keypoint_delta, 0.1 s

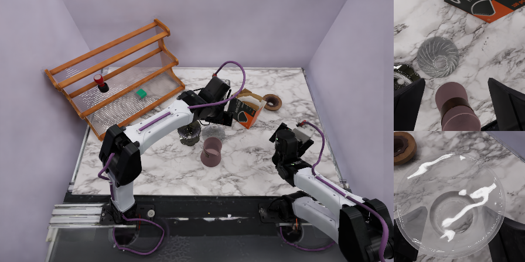R 389 763 396, 56 33 76, 80 4 -60, 79. L 90 688 443, 40 77 49, 90 -23 -37, 89. Camera 852, 0 87 49, 100 0 0

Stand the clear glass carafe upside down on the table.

R505511495542509467474499514 L503508512481529486473499504
